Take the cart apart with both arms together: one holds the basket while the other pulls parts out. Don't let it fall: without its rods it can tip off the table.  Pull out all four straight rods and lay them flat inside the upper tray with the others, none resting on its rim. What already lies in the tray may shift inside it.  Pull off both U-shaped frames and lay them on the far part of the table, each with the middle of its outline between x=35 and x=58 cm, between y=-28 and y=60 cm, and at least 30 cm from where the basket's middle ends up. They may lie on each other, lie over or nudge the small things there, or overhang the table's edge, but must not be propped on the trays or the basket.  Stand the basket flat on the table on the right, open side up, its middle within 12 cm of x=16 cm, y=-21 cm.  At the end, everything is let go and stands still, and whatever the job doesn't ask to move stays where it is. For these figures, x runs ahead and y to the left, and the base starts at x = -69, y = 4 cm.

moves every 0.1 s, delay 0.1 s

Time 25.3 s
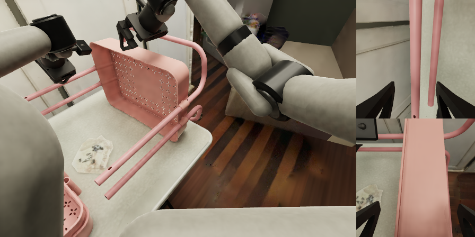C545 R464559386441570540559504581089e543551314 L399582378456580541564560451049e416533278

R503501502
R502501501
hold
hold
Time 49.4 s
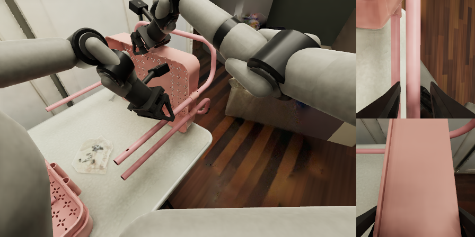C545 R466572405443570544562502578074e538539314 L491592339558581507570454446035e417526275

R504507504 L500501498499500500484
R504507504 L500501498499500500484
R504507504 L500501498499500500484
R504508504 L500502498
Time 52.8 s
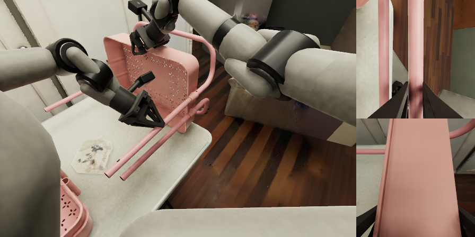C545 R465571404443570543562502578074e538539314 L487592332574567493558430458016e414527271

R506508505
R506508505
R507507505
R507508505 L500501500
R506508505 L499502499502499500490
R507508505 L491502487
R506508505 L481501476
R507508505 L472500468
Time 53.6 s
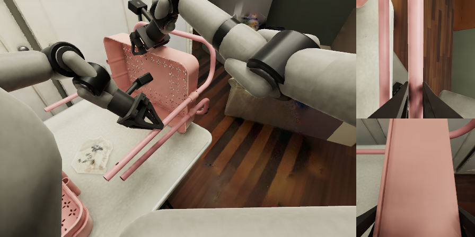C545 R465571404443570543562502578074e538539314 L486593331575566495558431457016e414527269

R507508505 L466501467501499502490
R506508505 L452503470503499506490
R507508505 L444502473504499508490
R507507505 L436500474506500510490
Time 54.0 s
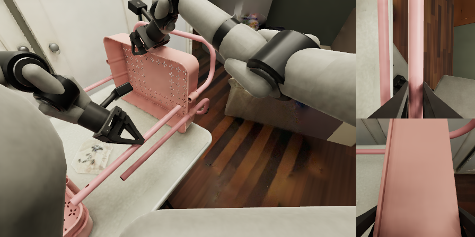C545 R465571404443569543562502578074e538539314 L473591317574567495558433454016e413516251

R506506505 L432500471507500510490
R506499505 L430499470507500511490
R507491505 L430499470506499511490
R507488505 L433501468506500510490
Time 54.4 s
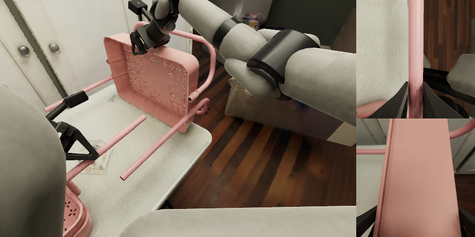C545 R465571405443570543562503578074e538539314 L448590306565576500564445447016e418505233

R505485505 L434504465507499510490
R504487505 L437510459507499511490
R502487505 L440514455506499511490
R501487505503501499490 L443517452506500510490
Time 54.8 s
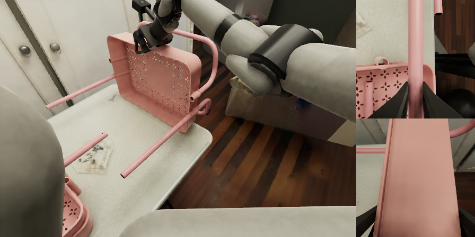C545 R468571406443570542563504578074e538537313 L425592292556583507569459440016e427499221

R501488505503501499490 L443517452506500510490
R500491505504500499490 L446518452505500510490
R500493504504500499490 L447519455506500510490
R499497503503500500490 L460526466504499508490
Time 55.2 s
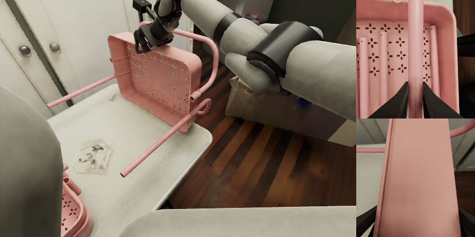C545 R468571406444571543564504577074e537536313 L407598276548587513571471436016e431498215

R498500503 L472532477502499506490
R499501503 L490539494501501503490
R499501502 L497543498
L499542499
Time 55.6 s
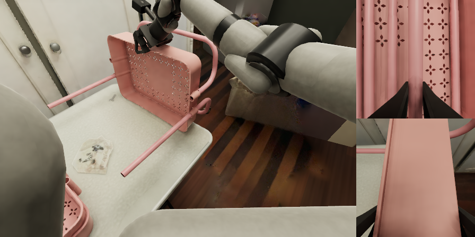C545 R467571407443570544563503577074e537537313 L396608266540590518574480436016e428501219

L499539499e481516530
L498526500
L499517498
L497507499500500501514
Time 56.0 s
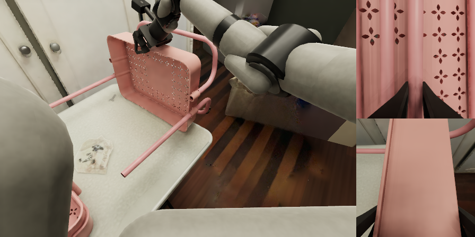C545 R467571406443570544563503577074e537537313 L396622266541590517573479435016e421506229

L496504498500499501511
L498504497500499501510
L498504496
L498504497
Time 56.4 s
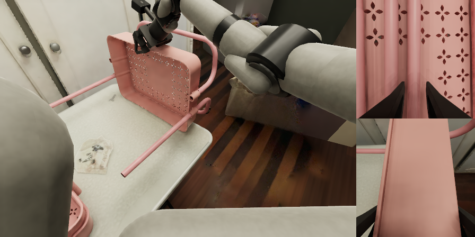C545 R467571406443570544563503577074e537537313 L396623266541590518573479435025e420507229

L498503497
L498503498
L499502498
hold
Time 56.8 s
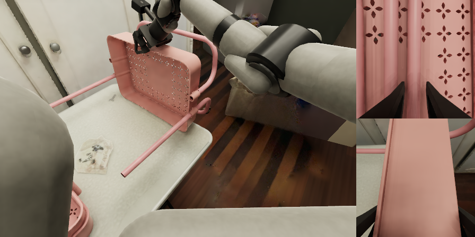C545 R467571406443570544563503577074e537537313 L395623266540590518574480436025e420507229

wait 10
L500495500
L500490500
L500469501
L498451504
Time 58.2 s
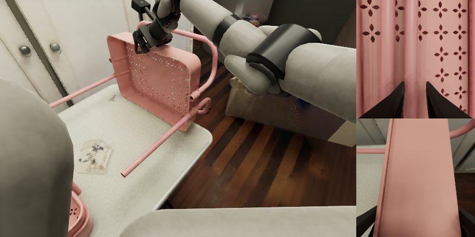C545 R467571406443570544563503577074e537537313 L396623265540590517574479436025e421506228

L498446520503499504506
L501453532503498508506
L508470552504499510508
L510484563505499511505
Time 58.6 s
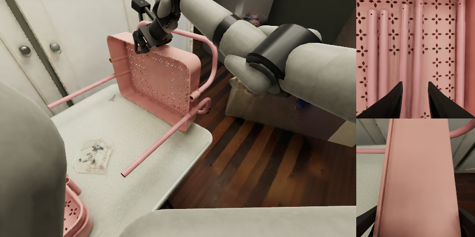C545 R467571406443570544563503577074e537537313 L396603275533592520576486437031e429499218

L509494568505499512506
L514496572505500512504
L514496573505500512507
L515496572505501511505
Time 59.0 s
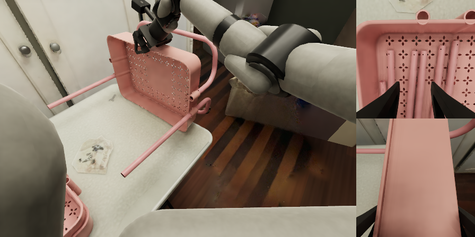C545 R467571406443570544563503577074e537537313 L397599301514596525579505439038e425501224

L515498572505500510506
L517499572505500510500
L517503569504500510506
L515505567504500510505
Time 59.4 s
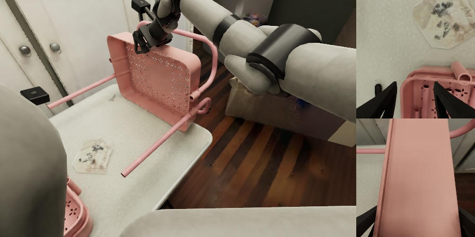C545 R467571406443570544563503577074e537537313 L400596329496595532577524441045e416508239

L515506566504500510500
L515507567504500511500
L515507567504500510500
L517507566503500510500e505548556
